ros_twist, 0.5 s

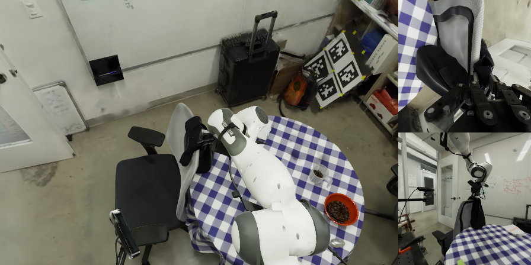R 706 81 392, 24 56 -79, 7 80 59, 23. Camera 69 183 1453, 54 -8 -84, -14 -99 0

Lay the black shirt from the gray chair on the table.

twist: {linear: {x: -0.001, y: -0.004, z: 0.052}, angular: {x: 0.00, y: 0.00, z: 0.00}}
gripper: {position: 0.000}
